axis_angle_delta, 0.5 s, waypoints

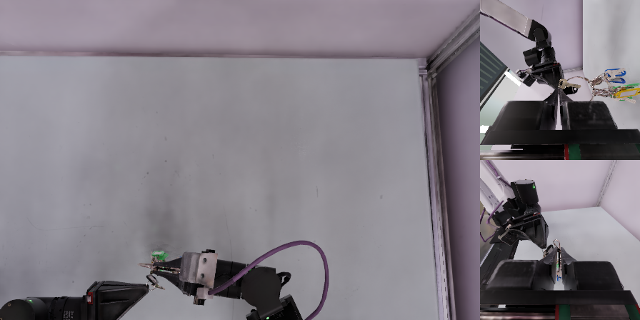R 300 -6 198, 13 99 -2, 99 -13 -3, 8. L 258 25 189, 1 -100 -1, 24 2 -97, 1. Camera 322 -140 1016, 20 0 -98, 2 -100 0

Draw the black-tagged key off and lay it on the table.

right position: 0.0 0.0 0.1; rotation: 0.69 -0.69 0.23 0.5; gripper: 0.5
left position: 0.0 0.0 0.4; rotation: -0.56 -0.83 0.06 1.5; gripper: 0.0
